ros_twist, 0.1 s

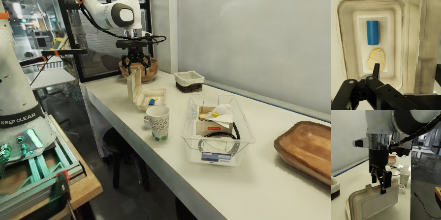R 505 68 167, -2 -1 -100, -69 73 0, 81. Camera 28 -699 410, 57 68 -46, 75 -66 -5

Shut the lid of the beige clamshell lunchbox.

twist: {linear: {x: 0.088, y: -0.086, z: -0.027}, angular: {x: 0.02, y: -0.02, z: -0.01}}
gripper: {position: 0.080}
